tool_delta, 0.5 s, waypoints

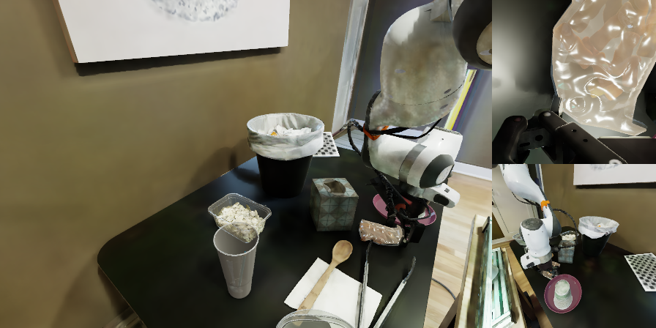R 445 551 551, -10 100 0, 8 0 100, 83. Camera 553, -1 46 89, 100 3 0

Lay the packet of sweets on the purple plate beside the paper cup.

R502496477501517501489
